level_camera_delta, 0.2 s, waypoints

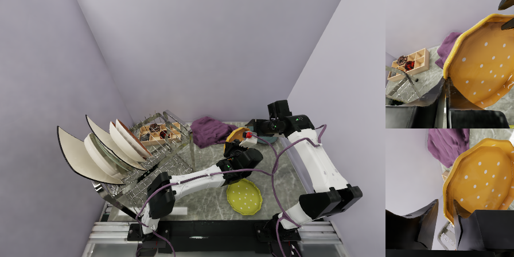R 269 550 490, -16 78 60, -7 60 -80, 27. L 156 576 422, -5 11 99, 93 38 0, 5. Camera 880, -2 74 67, 100 3 0

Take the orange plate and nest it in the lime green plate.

R511471486503501501501 L517475494504507481495
